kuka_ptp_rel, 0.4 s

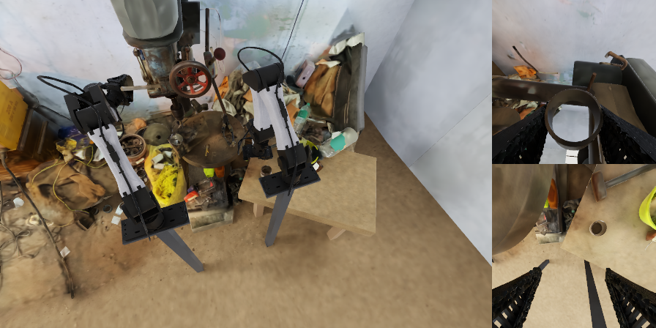R joints 6 141 34 29 -2 18, 256 -211 279, 20 5 -98, -20 -98 -9, 91. L joints 11 144 86 54 43 -92, 622 248 571, 85 -53 -4, 8 5 100, 60. Camera -341 49 1240, 51 -18 -84, -33 -94 0

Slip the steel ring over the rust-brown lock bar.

R: PTP_REL {A1 -5.04, A2 9.00, A3 9.45, A4 -3.16, A5 0.01, A6 -5.49}
R: GRIP(91.9)
L: PTP_REL {A1 -1.54, A2 3.95, A3 9.23, A4 -2.70, A5 -4.80, A6 0.15}
L: GRIP(19.7)
